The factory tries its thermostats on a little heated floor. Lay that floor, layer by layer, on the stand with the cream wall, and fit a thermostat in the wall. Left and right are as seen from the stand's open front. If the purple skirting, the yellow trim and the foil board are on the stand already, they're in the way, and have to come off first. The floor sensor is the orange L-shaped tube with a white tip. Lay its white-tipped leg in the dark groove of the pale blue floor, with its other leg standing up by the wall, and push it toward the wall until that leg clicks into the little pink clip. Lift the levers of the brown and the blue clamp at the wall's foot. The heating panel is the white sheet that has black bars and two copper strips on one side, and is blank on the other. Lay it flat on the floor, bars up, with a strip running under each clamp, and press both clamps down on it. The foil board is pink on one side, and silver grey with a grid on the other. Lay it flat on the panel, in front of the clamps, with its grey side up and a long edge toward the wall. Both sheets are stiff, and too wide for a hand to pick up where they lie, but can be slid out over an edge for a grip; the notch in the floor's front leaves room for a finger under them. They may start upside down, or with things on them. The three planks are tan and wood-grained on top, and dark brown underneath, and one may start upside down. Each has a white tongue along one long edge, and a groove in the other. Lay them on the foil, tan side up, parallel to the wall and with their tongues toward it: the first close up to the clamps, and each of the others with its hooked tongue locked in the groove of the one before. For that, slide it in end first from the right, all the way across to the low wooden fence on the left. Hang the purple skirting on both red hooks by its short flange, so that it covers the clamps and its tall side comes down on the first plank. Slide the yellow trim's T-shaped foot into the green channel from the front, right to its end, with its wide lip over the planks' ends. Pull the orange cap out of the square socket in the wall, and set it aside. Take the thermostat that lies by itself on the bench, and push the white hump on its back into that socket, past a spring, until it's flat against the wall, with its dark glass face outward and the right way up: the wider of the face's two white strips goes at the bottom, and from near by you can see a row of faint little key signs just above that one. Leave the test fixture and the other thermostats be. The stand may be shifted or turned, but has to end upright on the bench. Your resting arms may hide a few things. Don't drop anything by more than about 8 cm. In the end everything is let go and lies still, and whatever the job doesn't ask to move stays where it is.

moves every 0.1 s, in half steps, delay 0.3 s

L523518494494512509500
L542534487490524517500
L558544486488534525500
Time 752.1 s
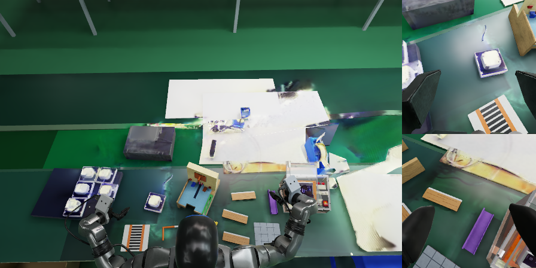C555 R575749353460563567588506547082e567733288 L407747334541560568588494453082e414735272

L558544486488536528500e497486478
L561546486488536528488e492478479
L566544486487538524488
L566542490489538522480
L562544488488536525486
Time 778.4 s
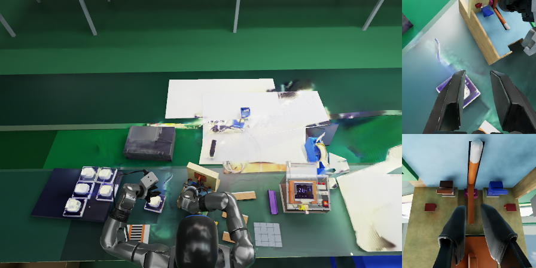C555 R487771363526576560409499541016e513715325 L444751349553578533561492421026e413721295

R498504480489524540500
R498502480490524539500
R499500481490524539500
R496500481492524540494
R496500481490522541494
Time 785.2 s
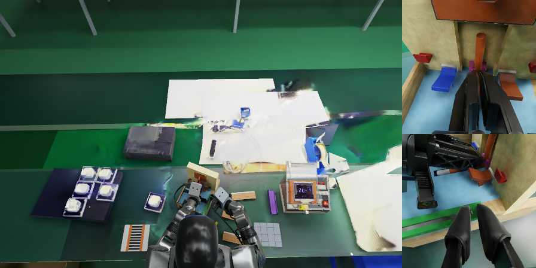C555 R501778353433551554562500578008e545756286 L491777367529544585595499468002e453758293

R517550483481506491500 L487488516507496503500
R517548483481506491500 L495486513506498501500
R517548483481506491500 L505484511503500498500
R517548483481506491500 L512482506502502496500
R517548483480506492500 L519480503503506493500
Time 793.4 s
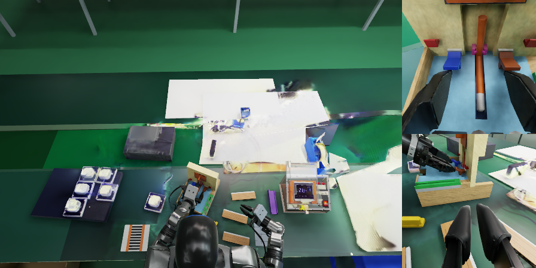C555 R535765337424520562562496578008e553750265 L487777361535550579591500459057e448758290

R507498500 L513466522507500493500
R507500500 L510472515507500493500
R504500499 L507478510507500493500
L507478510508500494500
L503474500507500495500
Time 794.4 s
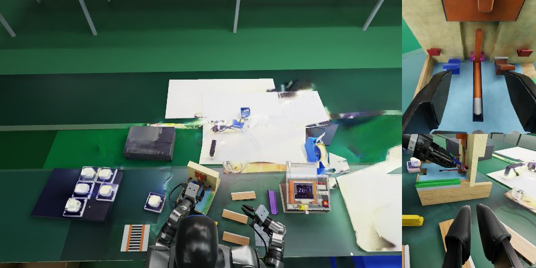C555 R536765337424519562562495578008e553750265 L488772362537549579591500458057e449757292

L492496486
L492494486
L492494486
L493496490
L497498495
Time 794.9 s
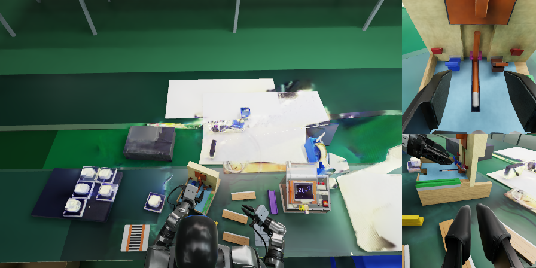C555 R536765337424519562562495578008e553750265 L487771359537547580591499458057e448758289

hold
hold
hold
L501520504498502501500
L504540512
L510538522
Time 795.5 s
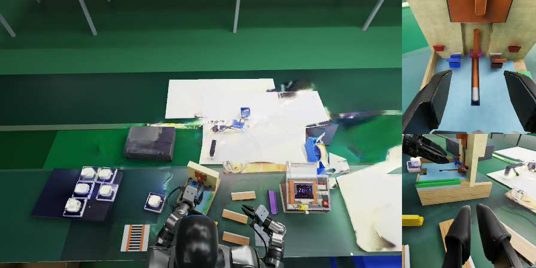C555 R536765337424519562562495578008e553750265 L487770358537547580591499458057e447758288

L513522530
L510506522
L507502510
L507490507
L508480511
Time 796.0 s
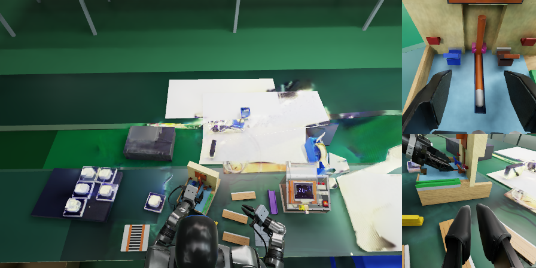C555 R536765337424519562562495578008e553750265 L487776361537549579591499458057e447758290

L509476513504502499500
L508474514
L510476515
L514474520
L513474518505500497500
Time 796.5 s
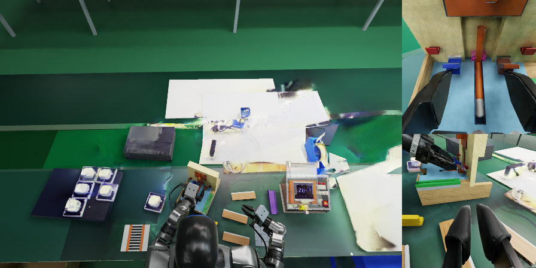C555 R536765337424519562562495578008e553750265 L488775363537548579590500457057e448757292

L510474515507500495500
L509474513508500494500
L509474513508500494500
L504474502508500494500
L500474493507500495500
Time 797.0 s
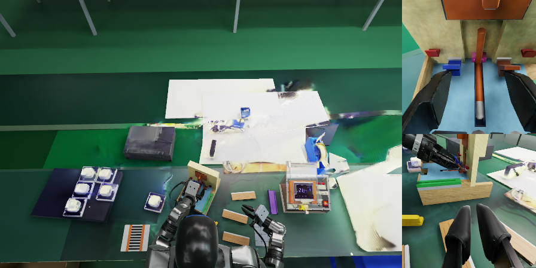C555 R536765337424519562562495578008e553750265 L488774364537551578590500457057e449757294

L497474485507500495500
L498484490
L494500487
L491506484
L489506481
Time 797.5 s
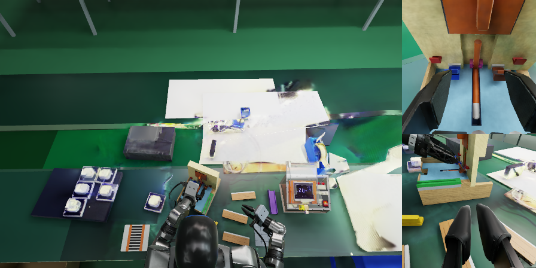C555 R536765337424519562562495578008e553750265 L489770363538546580591499457057e449757293

L489506481
L490504482495500503500
L494506487
L496508491
L497508495
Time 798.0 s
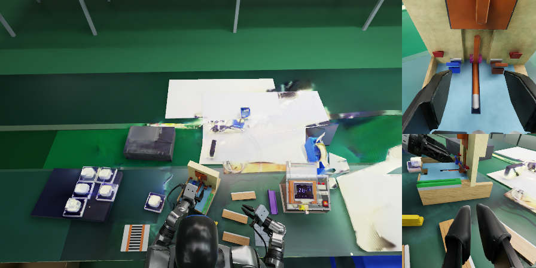C555 R536765337424519562562495578008e553750265 L487769360538546580591499458057e447758290

L497508495
L497510495
L498508497
L498506497
L498506497
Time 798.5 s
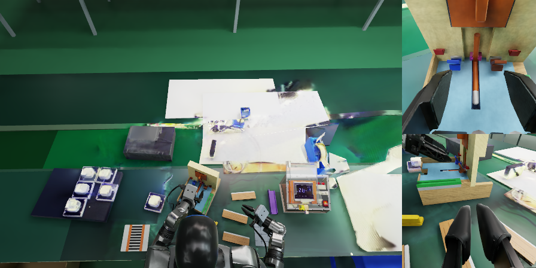C555 R536765337424519562562495578008e553750265 L487769359538548579591499458057e447758290

L499504498
hold
hold
hold
L474498487
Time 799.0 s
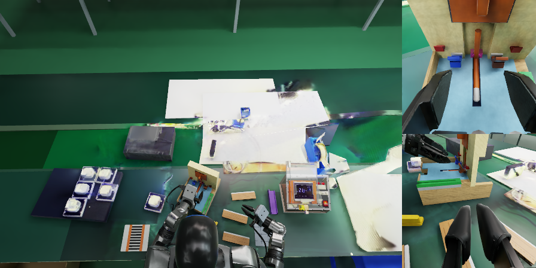C555 R536765337424519562562495578008e553750265 L487770359537549579591499458057e446758289

L446498475496498501500
L429492469496496501500
L453488482
L449492480497496500500
L440496474493494500500
L424498468491494501500
L450494481494496499500
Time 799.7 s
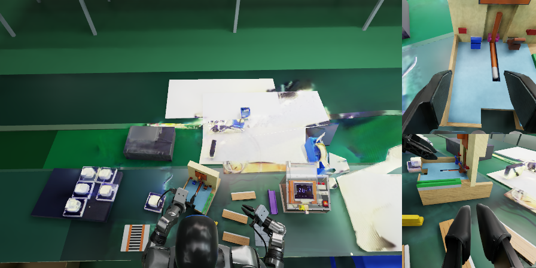C555 R536765337424519562562495578008e553750265 L476770354535552578591499460057e440757284

L449502482493494500506
L440510476488490501506
L424516468485488503500
L447508481491490501500
L447512481490490502506
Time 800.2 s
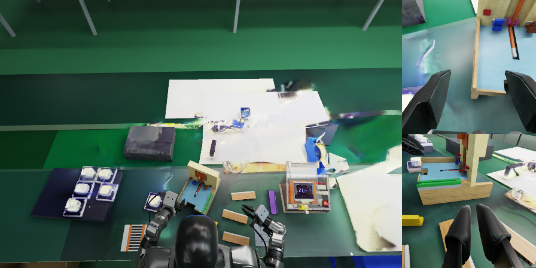C555 R536765337424519562562495578008e553750265 L463771348532557576593497463060e434755278

L440520476485488503506
L424528468479484505500
L443520479485488503500
L442520480483486504500
L434526475482486505500
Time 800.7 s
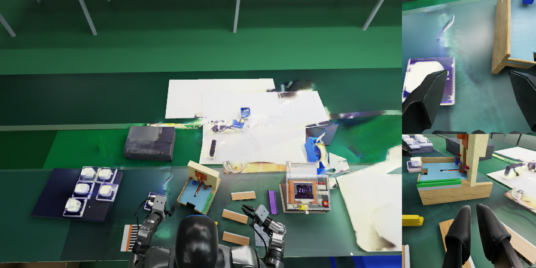C555 R536765337424519562562495578008e553750265 L450775342524566571596496471067e430753272

L421532467477482506500
L442522477485486503500
L442520477485486503500
L432526472482486505500
L422530469477484506500
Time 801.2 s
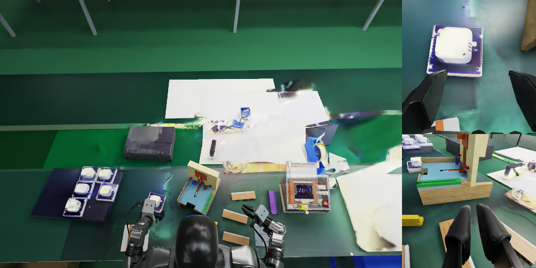C555 R536765337424519562562495578008e553750265 L438780337516575564598496481067e426750269

L440522476483486504500
L446518479488486504500
L449516480489488505500
L449514482490490507500
L455510488492490506500
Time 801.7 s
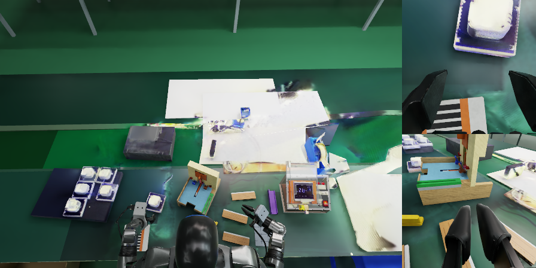C555 R536765337424519562562495578008e553750265 L427785332510583555599495490067e423747268

L460508489492492506500
L466506490493492505500
L467502491495494506500
L470502492496494505500
L468502493496494505500
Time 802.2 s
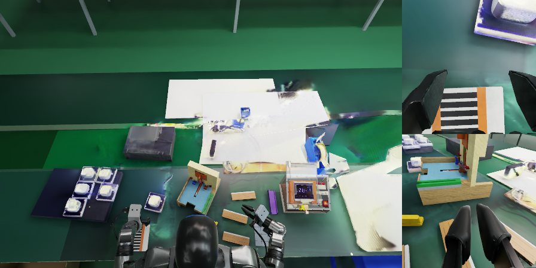C555 R536765337424519562562495578008e553750265 L420788329506587549600496495067e422745268

L468504493496494505500
L474502494497494507500
L481498497499496506500
L483498497
L486496498
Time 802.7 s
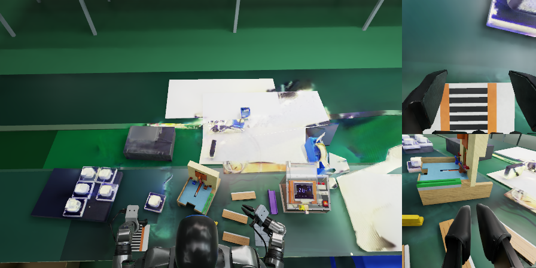C555 R536765337424519562562495578008e553750265 L417790328504589546600496498067e421744268

L483496497
L483496497
L486498498
L492498499
L494500499
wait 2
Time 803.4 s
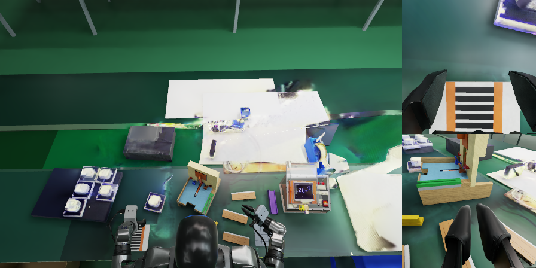C555 R536765337424519562562495578008e553750265 L415790327502589546600498499067e420744268

hold
hold
L502516499
L500532497
L503536493497500500500
L506532491
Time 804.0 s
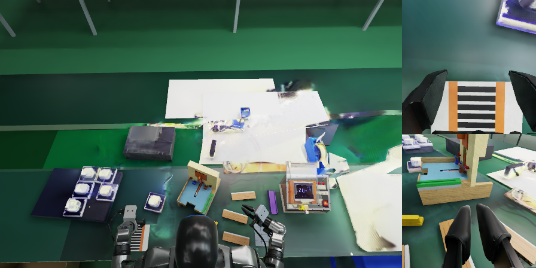C555 R536765337424519562562495578008e553750265 L414790327501589546600499500067e420744268

L507520495
L506512498
L501508484498496497500
L500510468495492496500
L493510459495480496500
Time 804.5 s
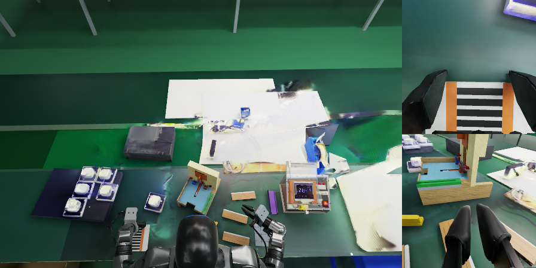C555 R536765337424519562562495578008e553750265 L414795326501589545600499500067e422745267

L486508456495470496500
L487510453495464496500
L487510446493464497500
L489512442490464497500
L492514440489462495500
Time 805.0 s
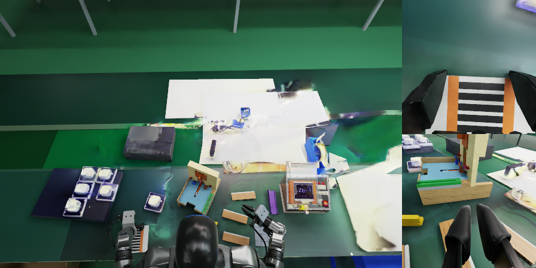C555 R536765337424519562562495578008e553750265 L412794323496588547599499511067e424746263

L495514440491462494500
L497514436491464494500
L500514437491464494500
L502514437491466494500
L507514451491476494500
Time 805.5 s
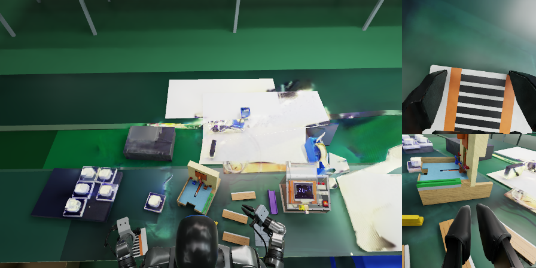C555 R536765337424519562562495578008e553750265 L408794315483587545593499537067e431750259

L510514466488490494500
L512514479491496494500
L515514482493500493500
L514514485493500493500
L513502491494500495500
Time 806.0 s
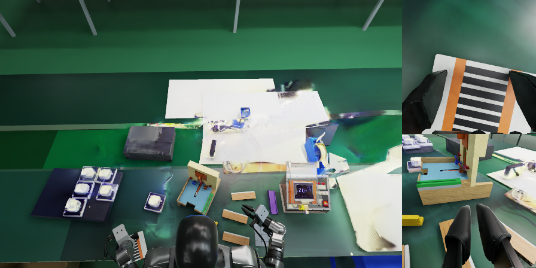C555 R536765337424519562562495578008e553750265 L406794308475588541585499553067e436752256

L511490495497500495500
L508478501
L502466513504502499500
L503474515
L501486509
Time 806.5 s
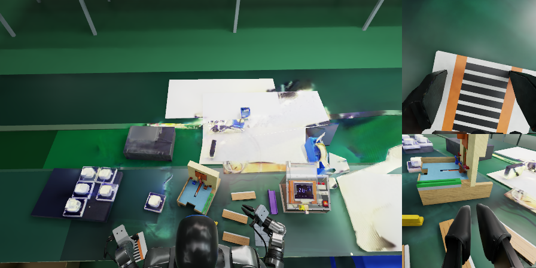C555 R536765337424519562562495578008e553750265 L407793307477590537584500554067e436752257

L503494508e493496497
L503496508
L504496509
L506498508
L505498507
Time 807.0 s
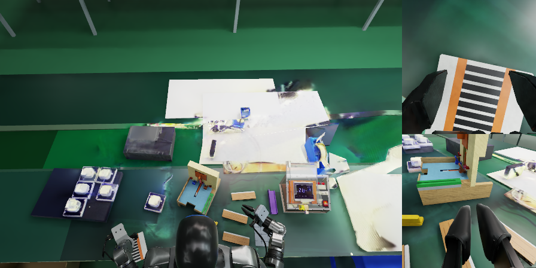C555 R536765337424519562562495578008e553750265 L406790307476589538584499554067e435752258

L503498505
L502498503
hold
hold
hold
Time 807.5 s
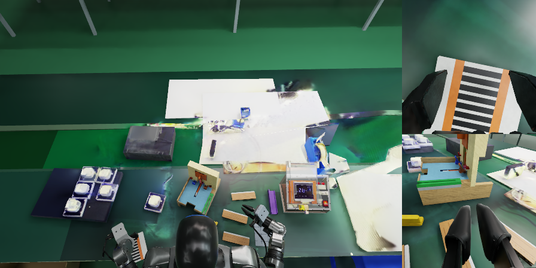C555 R536765337424519562562495578008e553750265 L407790308477589539585498553067e435752258

hold
L488508511493498493500
L477516523486498488500
L472524522481496484500
L472528512479494483500
L486532500484496487500
L496532491488498494500e483486500
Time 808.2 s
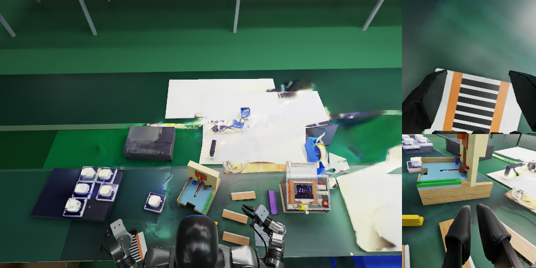C555 R536765337424519562562495578008e553750265 L405790312480591537585497553067e432752263

L499520491e490490490
L499508498
L506512488498496497500
L511514480495496496500
L516514474497498495500
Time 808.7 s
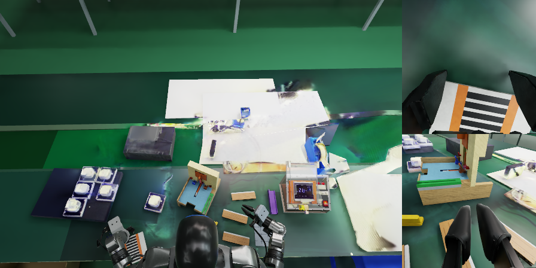C555 R536765337424519562562495578008e553750265 L402794313485595529584497554067e426749267

L522514465494498495500e504494471
L526512460493500493500
L528512460491500491500
L528514460493500493500
L528514460493500493500
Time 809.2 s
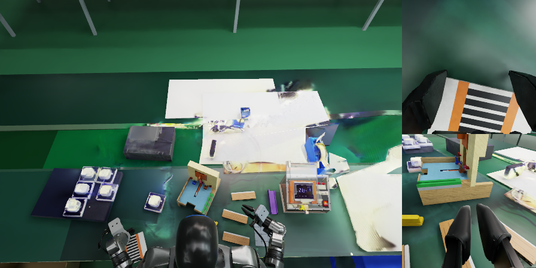C555 R536765337424519562562495578008e553750265 L403794312483594531583497555067e427749264

L523514467493500493500
L518514473491500491500e499492484
L516514477491500491500e496492488
L515514480491498491500
L510502486495498493500
